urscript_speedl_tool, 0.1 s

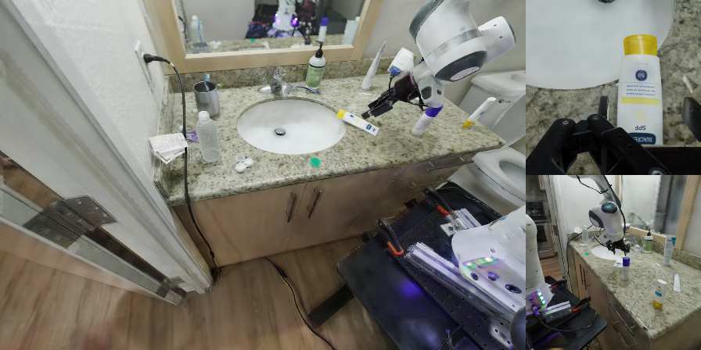R 385 430 646, -46 83 32, 57 0 82, 70. Camera 495, 2 78 63, 100 -3 0

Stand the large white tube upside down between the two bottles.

speedl(in_tool([0.000, -0.001, 0.005, -0.04, 0.02, 0.02]), a=5)
rq_move(51)
